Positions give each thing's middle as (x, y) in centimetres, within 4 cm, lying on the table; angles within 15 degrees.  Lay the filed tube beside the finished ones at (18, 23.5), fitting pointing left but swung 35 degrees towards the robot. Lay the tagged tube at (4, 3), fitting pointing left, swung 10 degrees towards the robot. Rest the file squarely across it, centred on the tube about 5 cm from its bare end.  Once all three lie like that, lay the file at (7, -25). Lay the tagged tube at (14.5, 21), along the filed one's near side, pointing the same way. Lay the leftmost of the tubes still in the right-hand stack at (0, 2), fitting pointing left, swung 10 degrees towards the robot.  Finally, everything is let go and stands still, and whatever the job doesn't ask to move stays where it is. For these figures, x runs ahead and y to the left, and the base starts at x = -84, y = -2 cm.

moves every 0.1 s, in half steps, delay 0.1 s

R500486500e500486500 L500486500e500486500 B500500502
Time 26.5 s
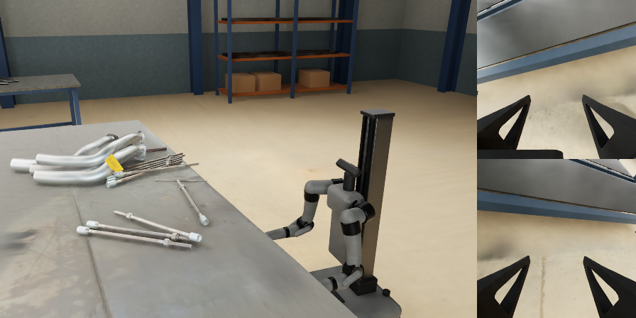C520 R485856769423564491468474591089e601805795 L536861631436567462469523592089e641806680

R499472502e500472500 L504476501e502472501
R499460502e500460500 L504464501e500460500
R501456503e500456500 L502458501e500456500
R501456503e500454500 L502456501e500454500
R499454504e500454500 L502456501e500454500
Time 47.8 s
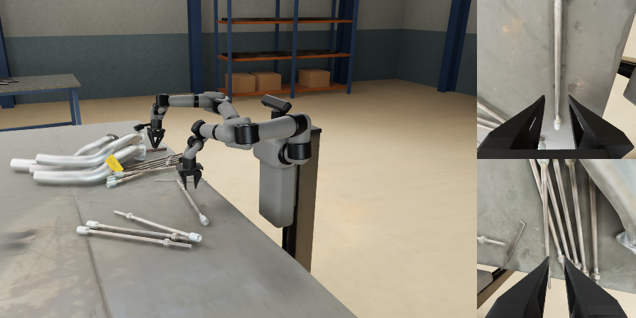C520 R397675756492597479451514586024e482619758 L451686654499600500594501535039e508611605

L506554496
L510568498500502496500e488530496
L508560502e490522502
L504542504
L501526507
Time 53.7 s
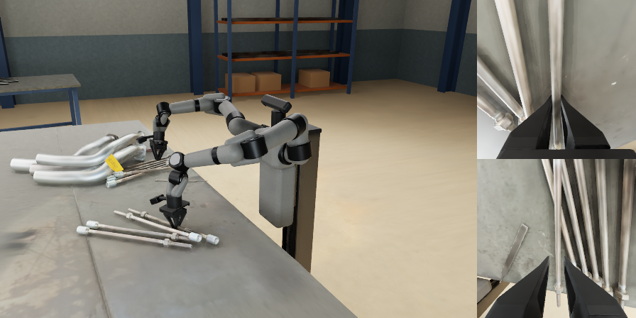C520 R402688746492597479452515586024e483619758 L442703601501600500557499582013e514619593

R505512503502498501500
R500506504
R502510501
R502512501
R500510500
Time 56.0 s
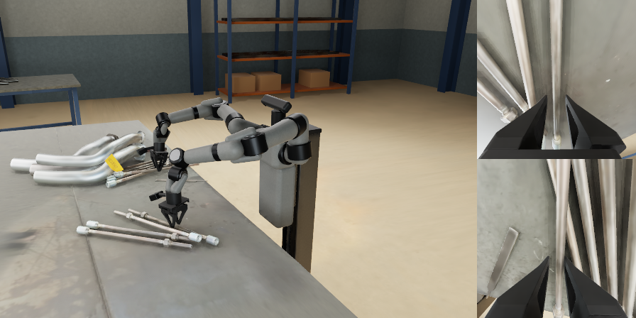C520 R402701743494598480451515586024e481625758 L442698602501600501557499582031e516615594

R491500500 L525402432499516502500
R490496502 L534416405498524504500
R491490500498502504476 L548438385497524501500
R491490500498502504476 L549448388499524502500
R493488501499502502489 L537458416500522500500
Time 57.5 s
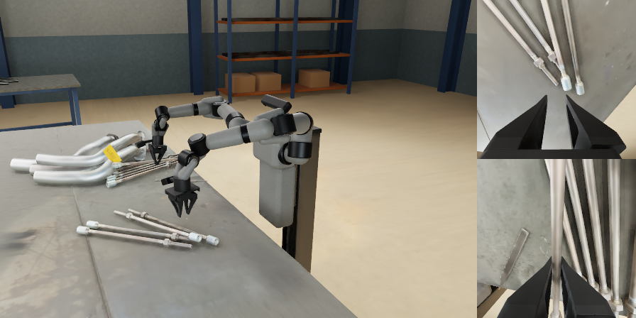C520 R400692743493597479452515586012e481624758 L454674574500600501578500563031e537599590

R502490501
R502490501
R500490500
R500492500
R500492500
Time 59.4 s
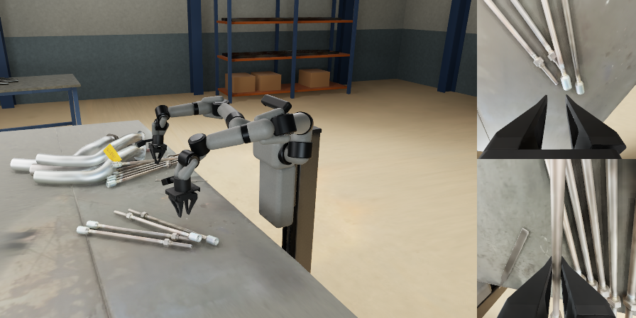C520 R401691742493598479451515586012e482622758 L454674574500600501578500563031e537599590

R542500438502466501490
R558508428505458498490
R567508410507450499490
R566504408506446501490
R570506405506446501490
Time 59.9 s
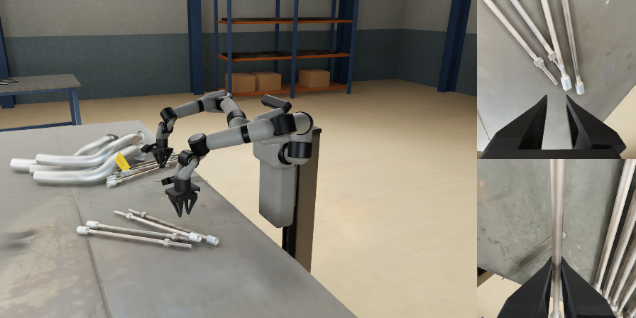C520 R411690723497598481424510564012e485615758 L454674574500600501578500563031e537599590

R570510403505446498490
R570508401504446500490
R565504396504444502490
R568506395502444501490
R570510394500446500490
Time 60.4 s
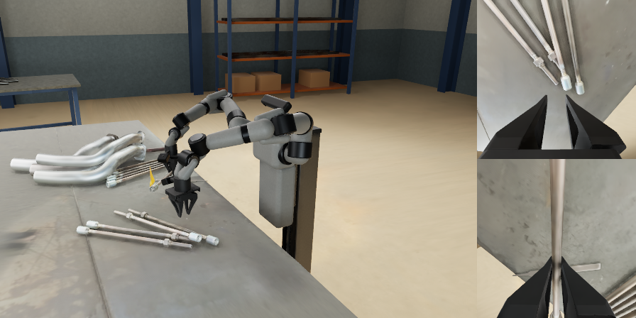C520 R428690698502599487402504520012e484616758 L454674574500600501578500563031e537599590

R572512395501446498490
R571508388500444500490
R573496380498440504490
R563482373496438509490
R555504398497448505490
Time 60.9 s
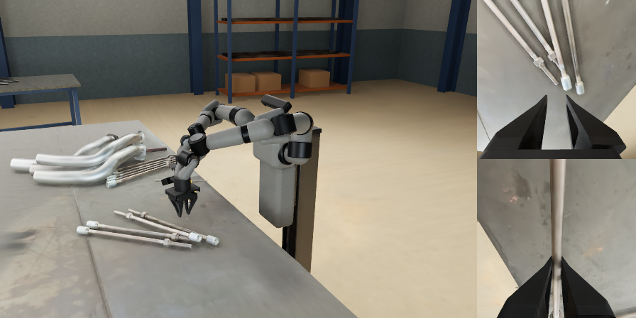C520 R444692672504599491404502473012e476627752 L454674574500600501578500563031e537599590

R554530422500458500490
R537552458502478496490e478510467
R519562485502492496490e490504479
R500548500
R504536502
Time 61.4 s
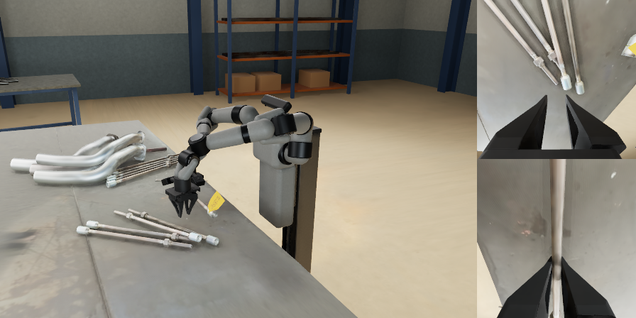C520 R451700659504600491413499452012e470632744 L454674573500600501578500563031e537599590

R511530501501498494490
R513526504501498494490e501486494
R512518504e501482494
R508508502
R506506501
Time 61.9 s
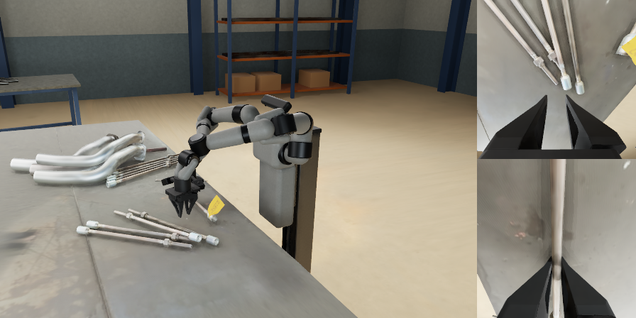C520 R451704659504599491413499451012e470631743 L454674573500600501578500563031e537599590

R506508501
R505508503
R508506502
R508504502
R504502502
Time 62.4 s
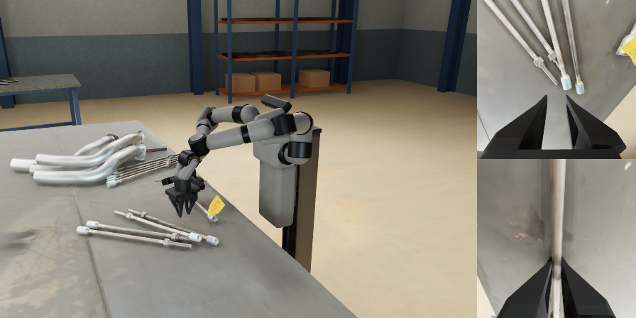C520 R452704659505599491413500451012e470631743 L454674573500600501578500563031e537599590

hold
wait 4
R502500501501500498527
R502498501500500500527
R500498500500500500522
R500500500500500500505 B500500500
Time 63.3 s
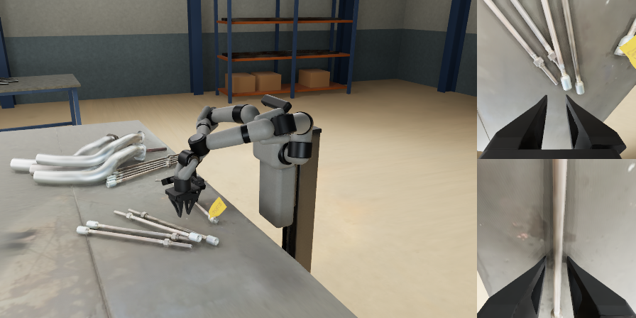C520 R452704659506599491413501450035e470631743 L454674573500600501578500563031e537599590

R500500500
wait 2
R500478500
R500458500
R497416505500498500500
R488384510498496504500e535414515
R464392549500476509500e572402545
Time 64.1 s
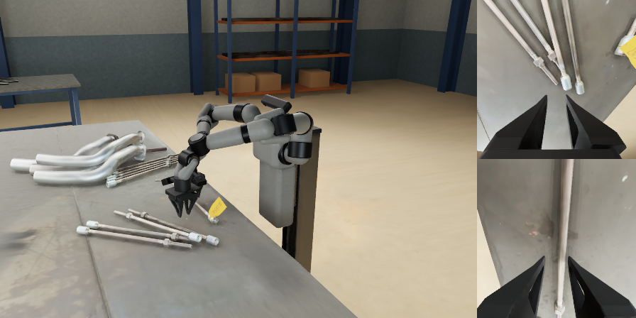C520 R454696660509599492414503449037e473626745 L454674573500600501578500563031e537599590

R448422590503460508500
R443470632509458504500
R437486634507456508500
R436490631506452510500
R437490634507452508500
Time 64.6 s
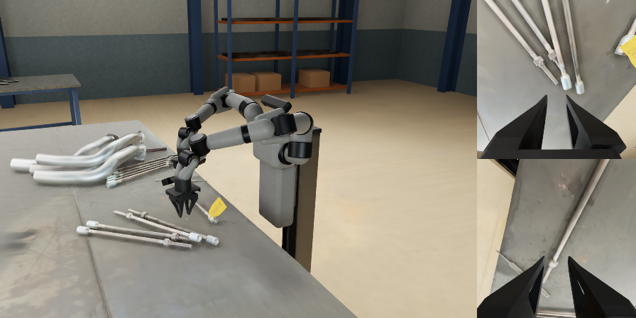C520 R444685681507600495443500418037e490611756 L454674573500600501578500563031e538599590

R439488630504452509500
R438488628504450509500
R441490618502452510500
R445494609502456510500
R464510571502472505500
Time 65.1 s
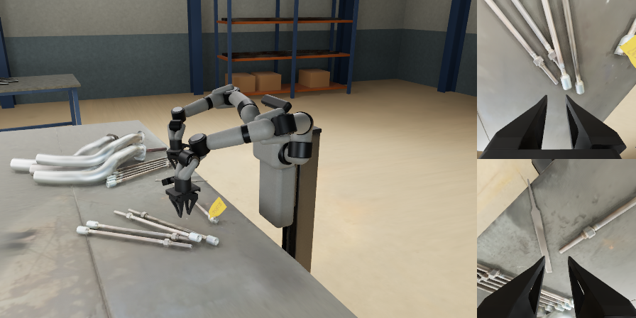C520 R431685712503600499487500401037e495609758 L454674573500600501578500563031e538599590

R477522538503488504500
R488518505500494504500
R490504497
R490494497
R491496500
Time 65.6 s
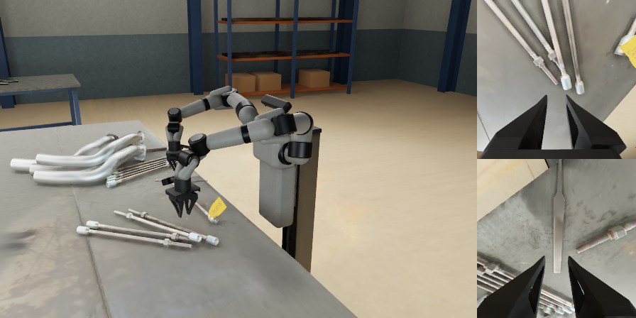C520 R428690720501600500496500400037e493611758 L454674573500600501578500563031e537599590

R492494498
R492494498
R492492498
R492492498
R492492498
R492492498
R494492499
R495490497
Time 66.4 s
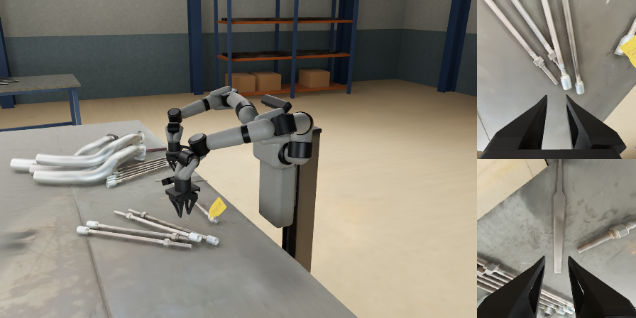C520 R427690720501600500495500400037e493611758 L454674573500600501578500563031e537599590

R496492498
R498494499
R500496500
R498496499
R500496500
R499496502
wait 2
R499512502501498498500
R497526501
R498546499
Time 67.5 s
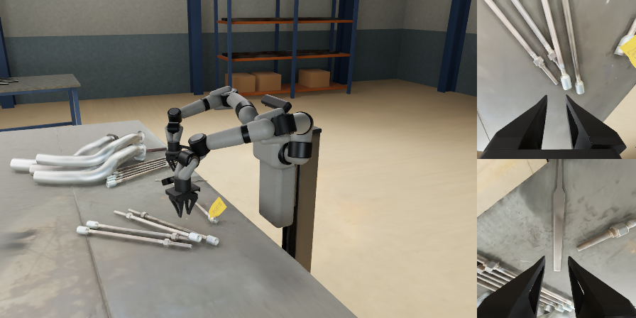C520 R427691720500600501496501400037e492611758 L454674573500600501578500563031e537599590

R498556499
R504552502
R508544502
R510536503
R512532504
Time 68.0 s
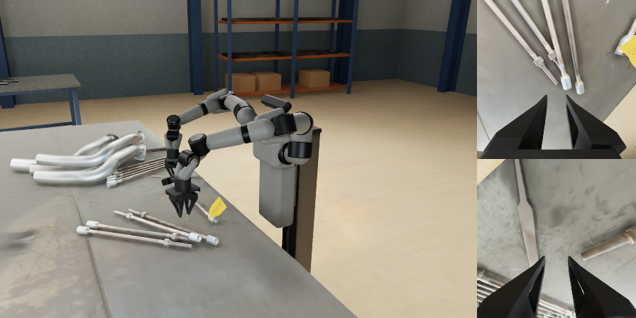C520 R425700720498600501497501400037e489614758 L454674573500600501578500563031e537599590

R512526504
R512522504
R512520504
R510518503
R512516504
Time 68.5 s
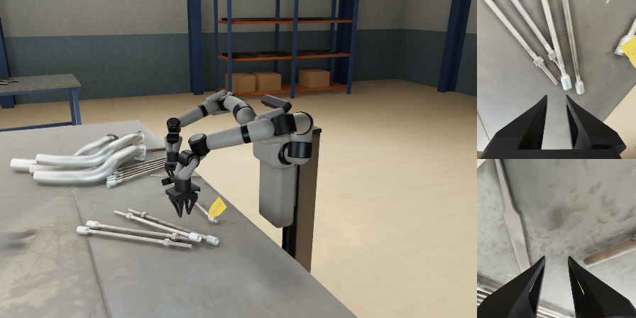C520 R425703720498600501497501400038e488615758 L454674573500600501578500563031e537599590

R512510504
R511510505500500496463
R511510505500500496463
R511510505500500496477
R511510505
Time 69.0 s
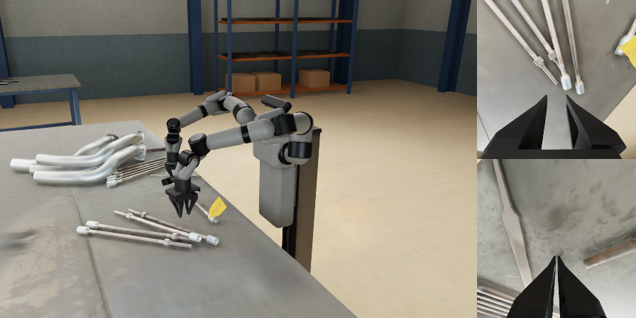C520 R425703719498600500497500400001e488615758 L454674573500600501578500563031e537599590

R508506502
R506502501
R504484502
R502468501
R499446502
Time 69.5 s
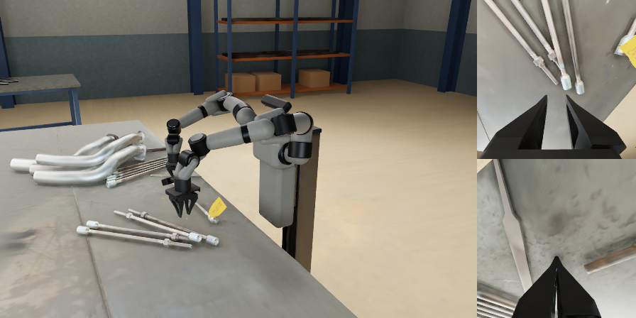C520 R427704719501600500497500400000e488615758 L454674573500600501578500563031e537599590

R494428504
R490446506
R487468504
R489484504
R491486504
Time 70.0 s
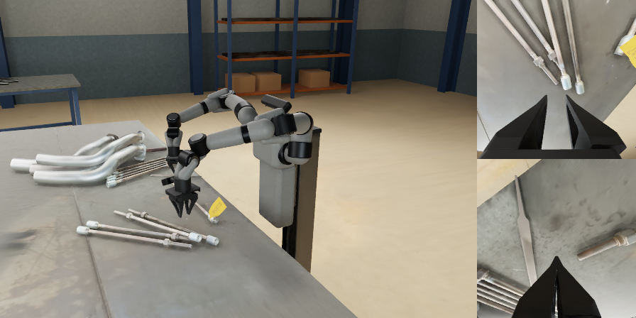C520 R427696719502600500497500400000e490613758 L454674573500600501578500563031e537599590

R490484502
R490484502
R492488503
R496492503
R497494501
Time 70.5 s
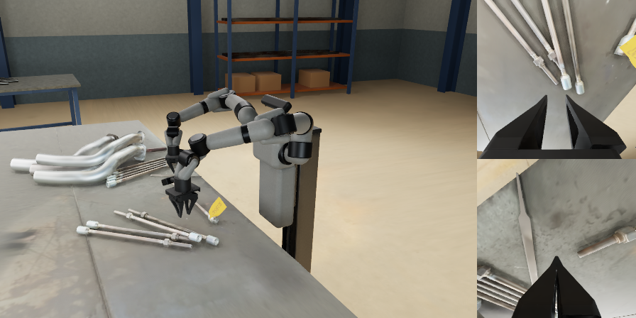C520 R427695720501600500497500400000e490613758 L454674573500600501578500563031e537599590

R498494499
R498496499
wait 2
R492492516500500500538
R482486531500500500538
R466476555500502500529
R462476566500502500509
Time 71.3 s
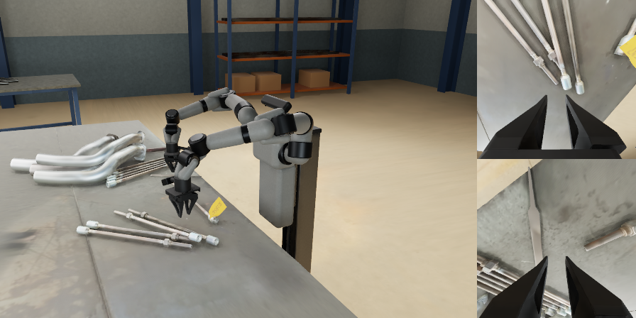C520 R424692725501600501497501400033e490613758 L454674573500600501578500563031e537599590

R469492554
R480512530
R494520508
R499516497
R502510492
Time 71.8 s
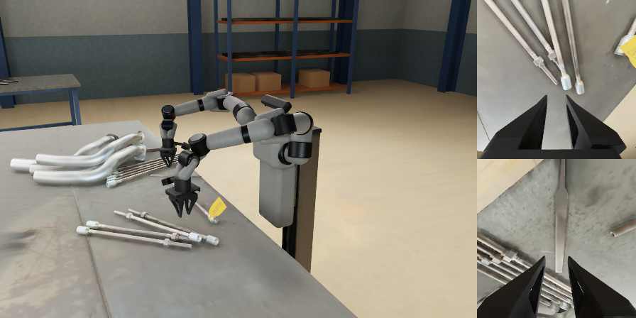C520 R418691736500600502495502400037e488614757 L454674573500600501578500563031e537599590

R501508494
R501508494
R499504493
R500504491
R500504491
R499504493
R501502494
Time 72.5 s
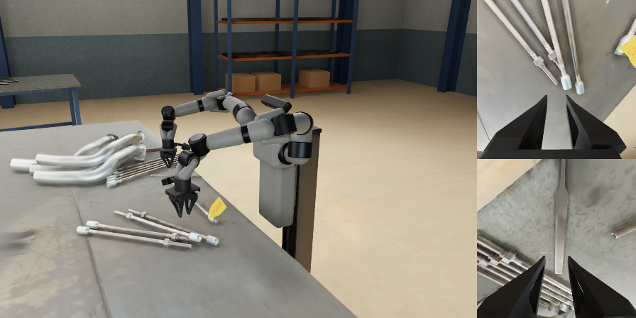C520 R418692736500600501496501400037e487615757 L454674573500600501578500563031e537599590

hold
hold
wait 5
R498516499
R496534496497500501500
R500548496
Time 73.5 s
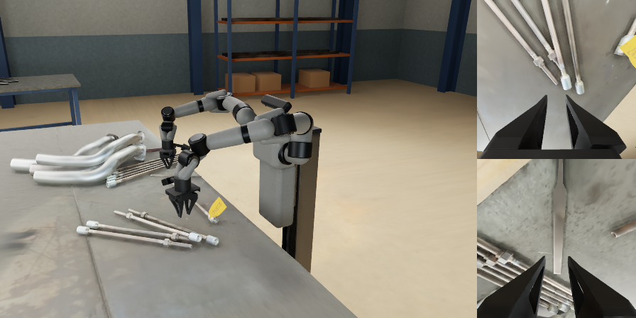C520 R417694735499600500495500400037e487615757 L454674573500600501578500563031e537599590

R503550495
R503538499
R507530499
R506520501
R506518501
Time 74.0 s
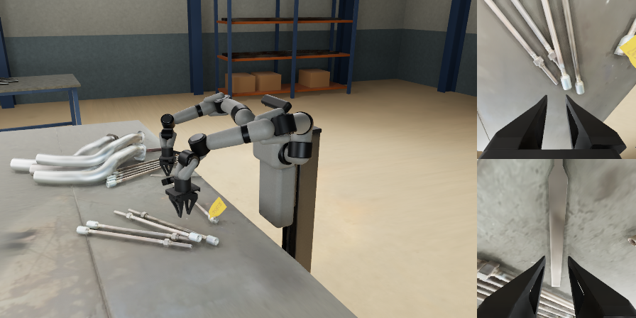C520 R416702735499600499496499400037e485618757 L454674573500600501578500563031e537599590

R508516502
R508514502
R508508502
R506504501
R506504501501502498463
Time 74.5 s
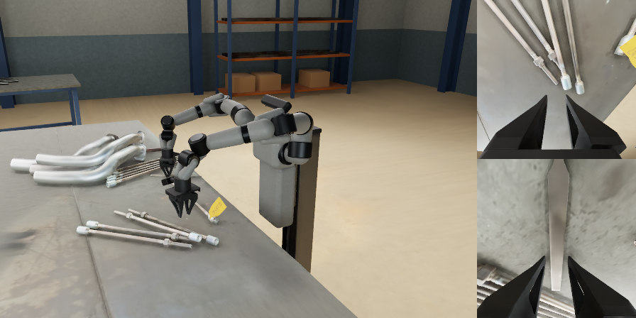C520 R416704735499600499496499400037e484619757 L454674573500600501578500563031e537599590

R508504502501502498463
R509504500502500496478
R509504500500500496481
R509504504502500496481
R508504502501500498481
